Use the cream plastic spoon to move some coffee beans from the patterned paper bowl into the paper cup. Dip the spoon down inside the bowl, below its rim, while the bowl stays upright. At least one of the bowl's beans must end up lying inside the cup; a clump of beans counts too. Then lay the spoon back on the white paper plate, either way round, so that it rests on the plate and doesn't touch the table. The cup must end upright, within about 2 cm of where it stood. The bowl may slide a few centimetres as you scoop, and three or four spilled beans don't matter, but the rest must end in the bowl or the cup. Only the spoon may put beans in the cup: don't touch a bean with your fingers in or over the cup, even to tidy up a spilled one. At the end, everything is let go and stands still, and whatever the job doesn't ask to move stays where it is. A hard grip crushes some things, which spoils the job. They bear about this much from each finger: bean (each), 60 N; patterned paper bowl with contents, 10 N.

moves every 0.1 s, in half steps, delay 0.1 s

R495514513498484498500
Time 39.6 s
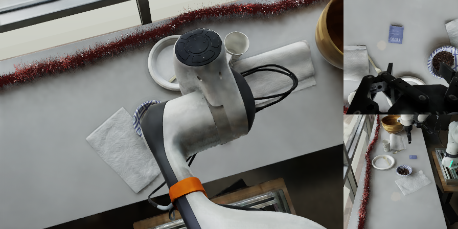C580 R519668283515599492406511466088e542563180

R492528527497470495500
R487542540495456493493
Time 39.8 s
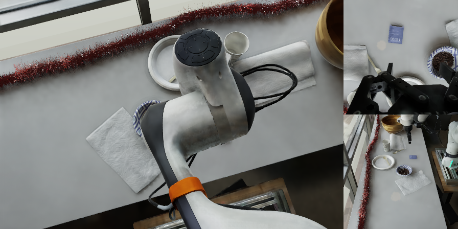C580 R519669284515598492408511462088e541563181

R487548552495448493493
R485550560496444491492
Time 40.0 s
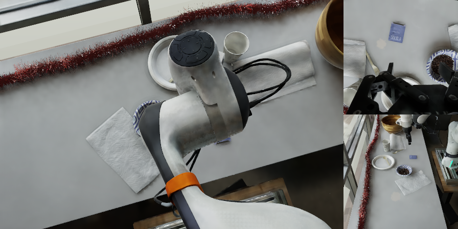C580 R518673286518598492413512452080e540563185

R484548564496444491500
R484548564496444491495
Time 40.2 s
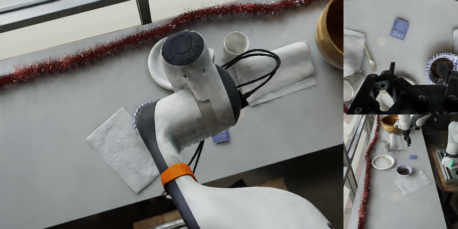C580 R517677289521598493421513441078e539563189

R483546564495444493500
R483546564495444493494
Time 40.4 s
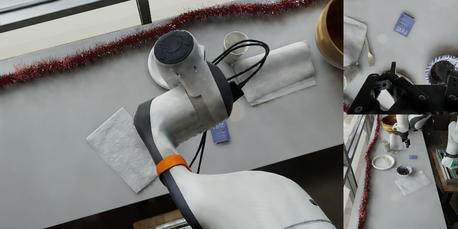C580 R516681292523597495429513430075e537563194

R483546564496442491500
R482546566496442491493
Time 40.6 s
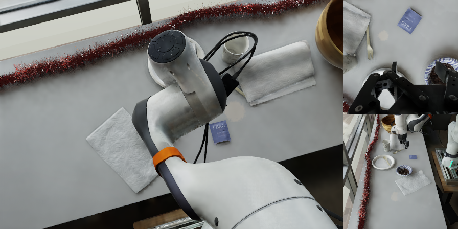C580 R515684296525597496439513421071e536564199

R483546564496442491500
R482546566495444493494
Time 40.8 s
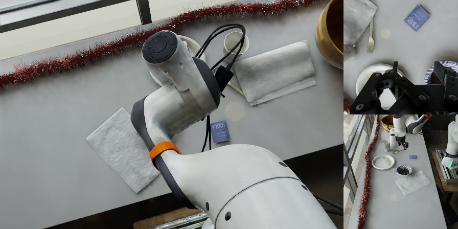C580 R514688299528596499451513414068e534565203

R483546564495444493500
R482546566495444493494
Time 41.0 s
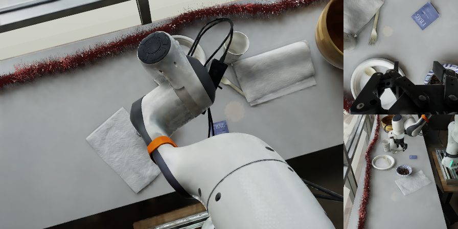C580 R513691302529596501463512408064e533566208

R480546565497442493500
R480546565497442493494
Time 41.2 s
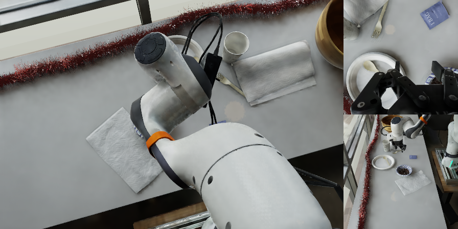C580 R512695306531595503476511404062e531567212

R481546563497442493500
R481546563495444493494
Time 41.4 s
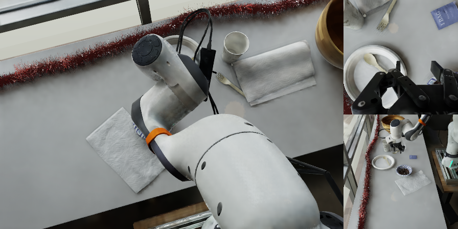C580 R511698310531595507490510401058e530569215

R479546563495444493500
R479546563495444493494
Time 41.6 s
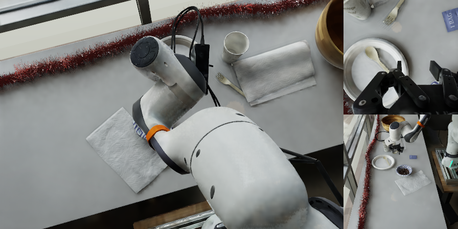C580 R510702313532594509503508400055e529570219

R478546565495442493500
R479548563497442493494
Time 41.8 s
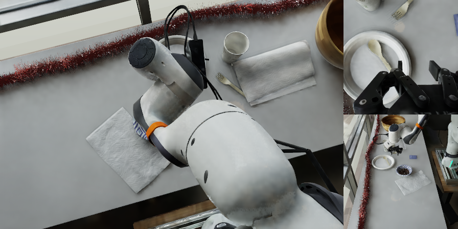C580 R509705316532594512517507402051e527572223

R480548565497444493500
R485534550499460496500
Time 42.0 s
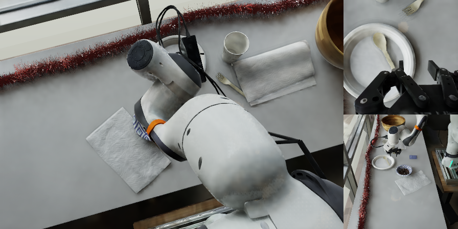C580 R507709319532593515530505405049e526574226

R488530549499462496500
R490526549498464498500
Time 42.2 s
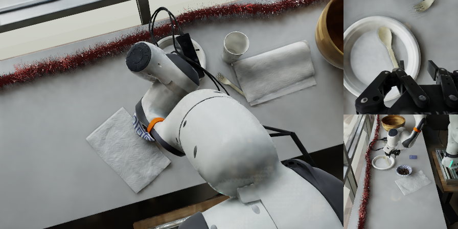C580 R506712321532593517538503408049e525576229

R492524547498464498500
R496518540500472498500
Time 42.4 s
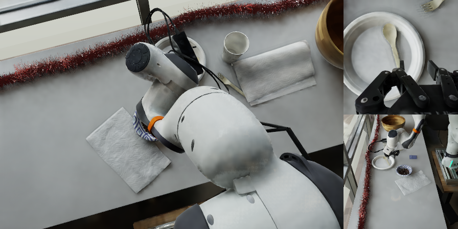C580 R505714324532593518546502411049e525577231

R496516538500476498493
R495514534500478500493
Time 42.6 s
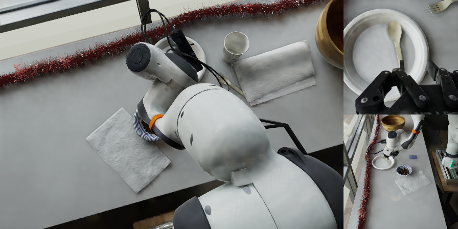C580 R505715325532593519550501414047e524579232

R495512534500478500495
R495512534500478500500
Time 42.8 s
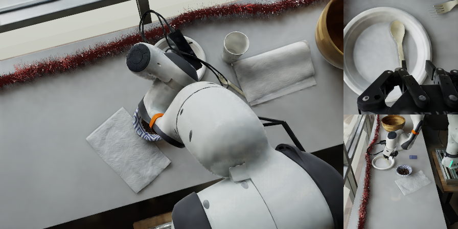C580 R505716326531593520554500416042e524579233

R495512532500478500500
R493514531502480500500
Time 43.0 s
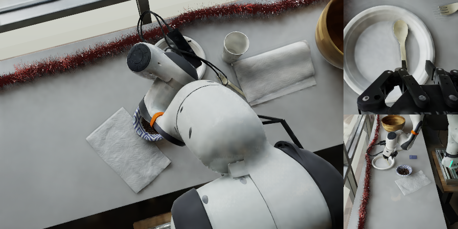C580 R505717327531593521558499418042e524580234

R494510527502482500500
R497506524502488500500
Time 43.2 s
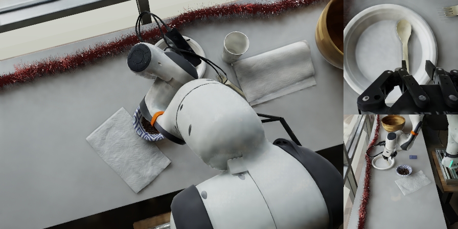C580 R504718328530593522560499420042e524581235

R498502520502492500500
R498498520502494502500
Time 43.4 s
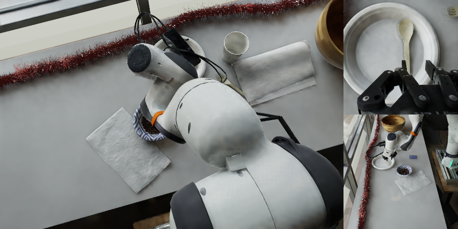C580 R504719329531593522561498421042e524581236

R498498518502494502500
R499498516502494502500
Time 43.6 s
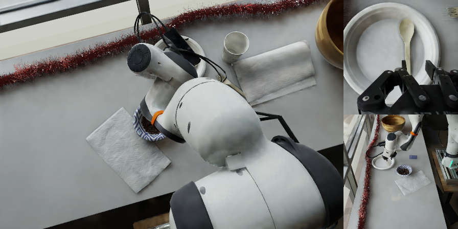C580 R504719329530593522562499421042e524581236

R499500514
R498500508
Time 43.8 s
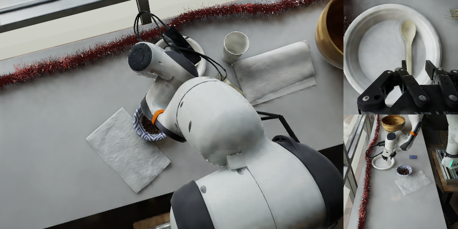C580 R504718330530593523563499422042e524582236

R497500504
hold
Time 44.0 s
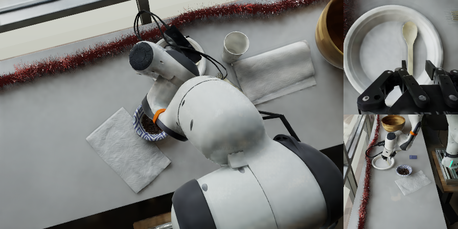C580 R504719331529593523563500423042e524582237

hold
hold
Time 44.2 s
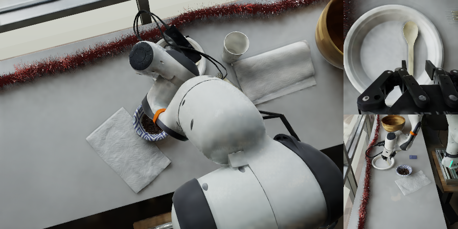C580 R504719331529593523564500423042e524582237

hold
hold
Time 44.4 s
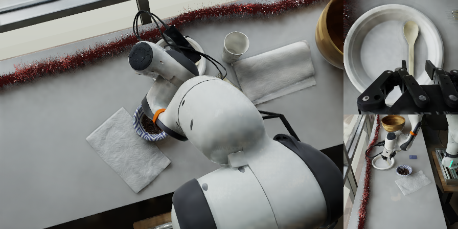C580 R504719331529593523564500423042e524582237

hold
R498514500
R492528500
R492540500
R494548501
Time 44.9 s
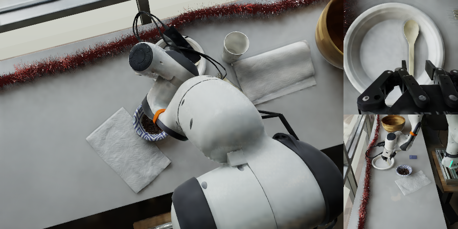C580 R503721331529593523565499424042e524583238

R495544503
R497538504
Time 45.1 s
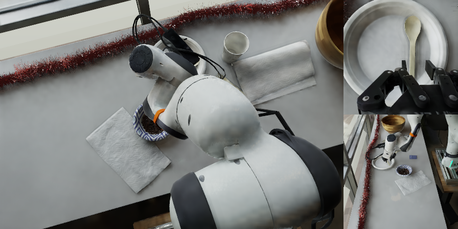C580 R503724330528593523565499424042e524584239

R499530506
R501524506504504499500
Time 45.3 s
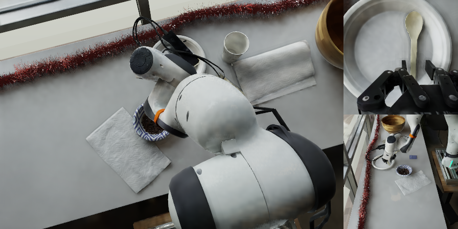C580 R503727330528593522565498424042e523586241

R501518506504504499500
R499516504504504499500
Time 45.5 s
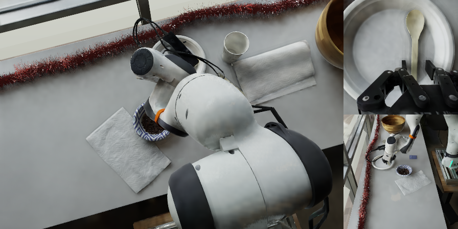C580 R503728331528593523566499425042e523586241

R500516502504506499500
R500516502504506499500
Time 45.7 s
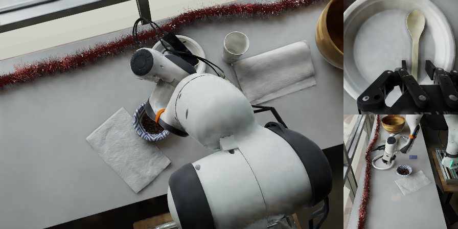C580 R503728331528593524566499425042e523586242

R500514502502506500460
R500514500502506500460
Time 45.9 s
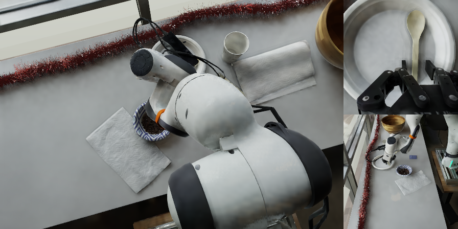C580 R502728331528593524566500425039e523586242

R502516498502506498461
R503518495500506498471
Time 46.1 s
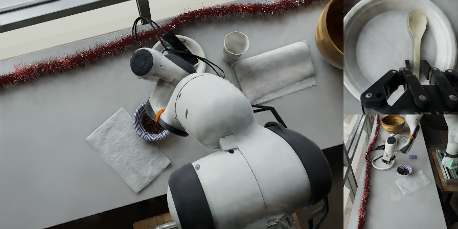C580 R503727332528593524565500424019e523586242

R499518494500504500482
R497518493500504500490
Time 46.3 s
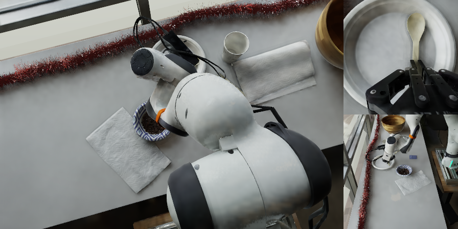C580 R503727332528593524565500424010e523586242

R497518493500504500491
R497518493500504500491
R497518493
R497518493
R497518493
R497518493
R497490493
R497462493
R495426487496500499491
R494390480494496501491
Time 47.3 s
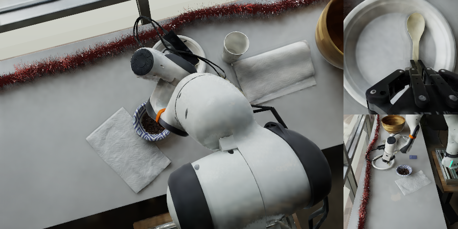C580 R502726332528593525565501424010e523586241

R490380459481486502491
R493386437473476504491
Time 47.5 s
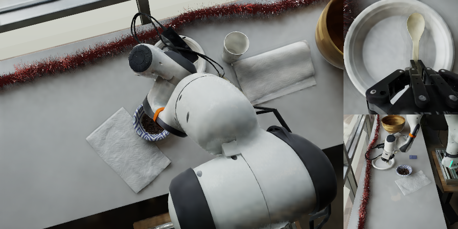C580 R501719333527593524567500426010e524583238

R493410417464470505491
R495432405460466504491
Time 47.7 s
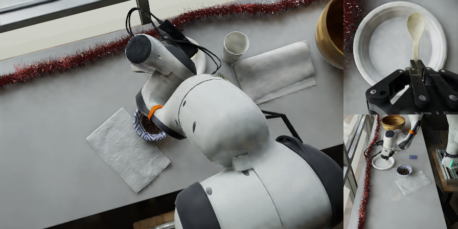C580 R499712330524595520572496431010e526579234

R494452401458464505491
R490462402458462505491
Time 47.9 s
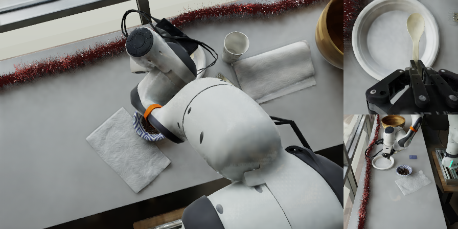C580 R498708326521597513578491438010e528577231

R490468404460462508491
R487470405460462508491
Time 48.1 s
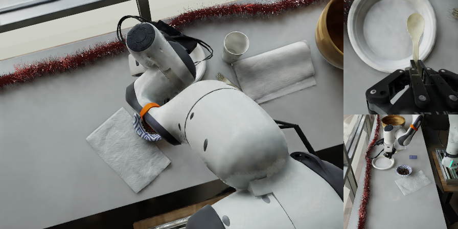C580 R497707321519598506584487447010e529576229

R487470405460462508491
R485468405458462507491
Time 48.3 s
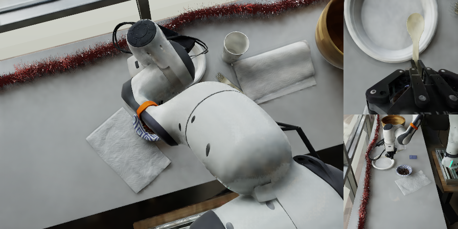C580 R496706316517599498589484456010e529575228

R485466407457462509491
R482464410459462510491
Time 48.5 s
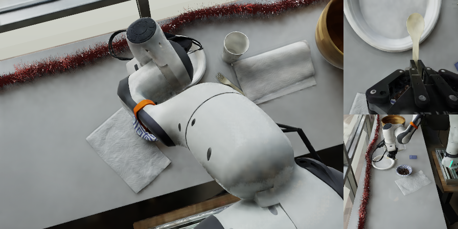C580 R495706310516598491592481467010e529575228

R479464416459462510491
R478464418459462510491
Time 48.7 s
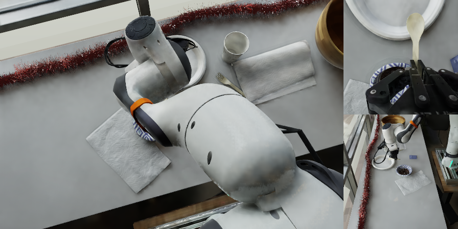C580 R494704305516597484595480477010e529574227

R476464417457462511491
R476464419457462511491
